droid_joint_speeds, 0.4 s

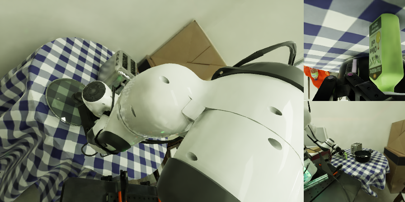R joints 85 65 -47 -131 -7 157 125, 465 82 68, 30 -71 -64, 92 39 0, 72. Camera 18 512 612, 62 -64 -46, -15 -67 73

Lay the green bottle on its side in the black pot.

[0.00, 0.00, 0.00, -0.01, 0.00, 0.00, 0.00, 0.64]
